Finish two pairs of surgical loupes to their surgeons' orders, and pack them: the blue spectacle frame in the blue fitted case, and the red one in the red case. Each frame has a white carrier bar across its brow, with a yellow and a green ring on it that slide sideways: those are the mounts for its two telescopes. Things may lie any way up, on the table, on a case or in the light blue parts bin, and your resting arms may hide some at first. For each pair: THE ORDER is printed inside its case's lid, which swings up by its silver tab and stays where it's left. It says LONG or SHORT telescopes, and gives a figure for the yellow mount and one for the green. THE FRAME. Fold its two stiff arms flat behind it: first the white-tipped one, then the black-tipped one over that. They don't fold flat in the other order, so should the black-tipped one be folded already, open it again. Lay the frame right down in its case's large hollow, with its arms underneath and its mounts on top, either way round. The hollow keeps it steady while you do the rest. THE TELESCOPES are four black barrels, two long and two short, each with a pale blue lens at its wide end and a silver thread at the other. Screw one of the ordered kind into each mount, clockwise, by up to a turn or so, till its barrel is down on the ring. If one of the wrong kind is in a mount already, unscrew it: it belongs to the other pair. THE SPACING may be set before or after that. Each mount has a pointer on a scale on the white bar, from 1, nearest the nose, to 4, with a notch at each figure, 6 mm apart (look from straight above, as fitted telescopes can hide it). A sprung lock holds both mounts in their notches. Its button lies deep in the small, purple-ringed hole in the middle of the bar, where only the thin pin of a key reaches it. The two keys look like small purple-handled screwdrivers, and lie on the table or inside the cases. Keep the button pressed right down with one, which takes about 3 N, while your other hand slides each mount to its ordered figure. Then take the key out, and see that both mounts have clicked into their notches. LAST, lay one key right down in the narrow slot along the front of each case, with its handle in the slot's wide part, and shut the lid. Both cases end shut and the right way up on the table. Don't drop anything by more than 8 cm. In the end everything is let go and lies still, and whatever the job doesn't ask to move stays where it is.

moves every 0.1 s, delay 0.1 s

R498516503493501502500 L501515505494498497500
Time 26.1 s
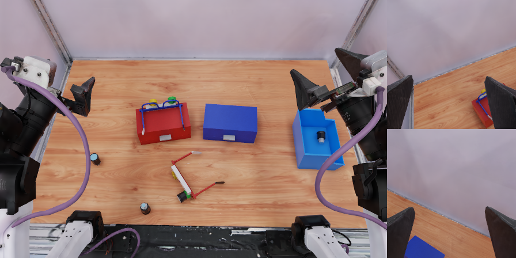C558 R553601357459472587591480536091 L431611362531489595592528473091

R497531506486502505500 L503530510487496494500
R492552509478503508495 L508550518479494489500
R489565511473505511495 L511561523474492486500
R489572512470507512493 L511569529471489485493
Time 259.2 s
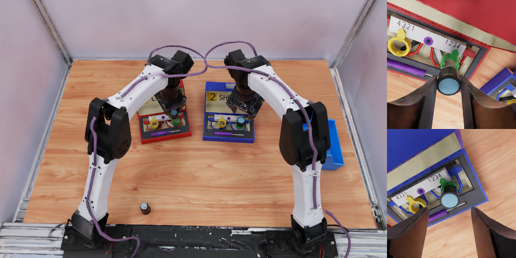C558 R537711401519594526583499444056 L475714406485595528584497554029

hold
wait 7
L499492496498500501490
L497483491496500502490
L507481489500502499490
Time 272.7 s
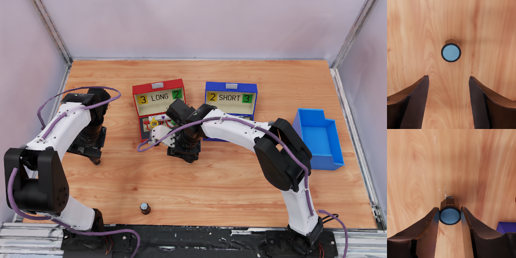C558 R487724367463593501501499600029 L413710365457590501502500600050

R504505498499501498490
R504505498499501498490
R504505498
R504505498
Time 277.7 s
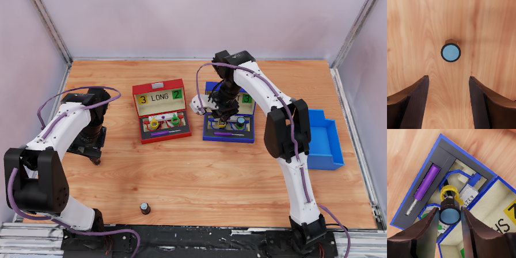C558 R517713400467594488451494587029 L414710365457590501502500600050

R501495496
R502500496
R502502497
R502502498
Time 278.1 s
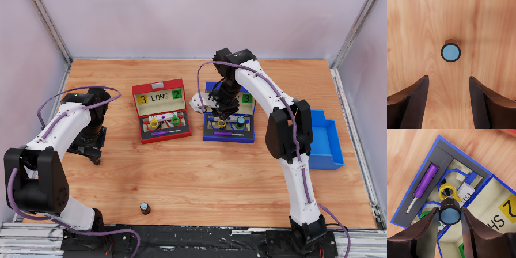C558 R517711400466593488452494587029 L414710365457590501502500600050

R501501498
R501502498
hold
hold
hold
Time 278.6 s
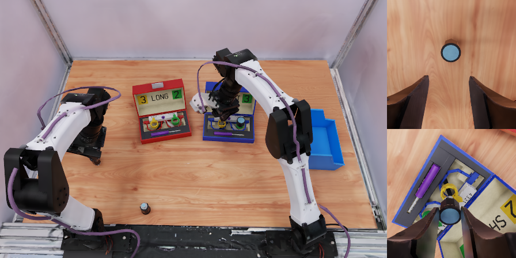C558 R517711399467593488452494587029 L414710365457590501502500600050

R499506500499500499490
R497510499498499498490
R497511499498499498490
R497511499
R498510501
R498514501498500498490
R498517501497500498490
R497518502497500498490
R498520502496500498490
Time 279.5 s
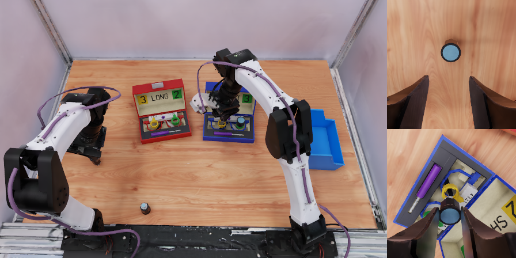C558 R517712399467593487452495587029 L414710365457590501502500600050

R497521502496500498490
R497517503497500498490
R496513503
R497511502
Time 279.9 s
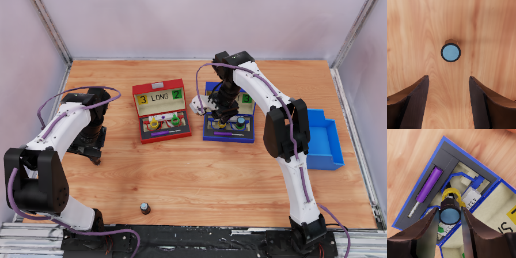C558 R517715399468593484451498587029 L414710365457590501502500600050

R498510501
R498509501
R498509501
R498509501
R499508501
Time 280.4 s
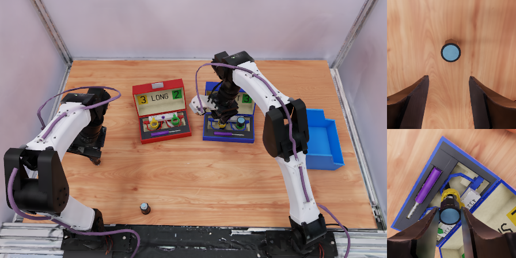C558 R517716399468593484452499588029 L414710365457590501502500600050

R499508501
R499508500
R499508500
R499508500
